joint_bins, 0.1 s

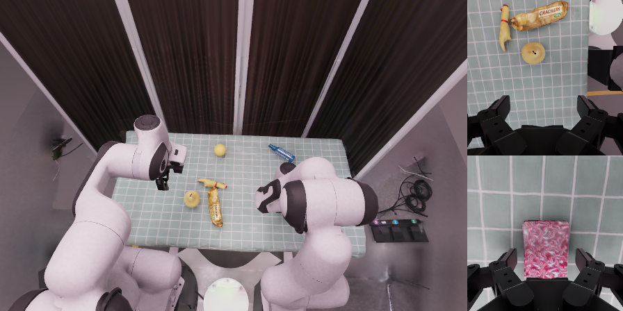R joints 4 13 2 -156 -3 169 47, 388 -208 18, -1 -1 -100, -99 -11 1, 75. L joints -1 -40 -1 -154 -1 112 44, 325 240 306, -3 0 -100, -100 1 3, 85. Camera -94 -30 1222, 51 3 -86, 10 -99 2

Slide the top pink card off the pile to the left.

128 128 128 128 128 127 128 217 128 128 128 128 128 128 128 255
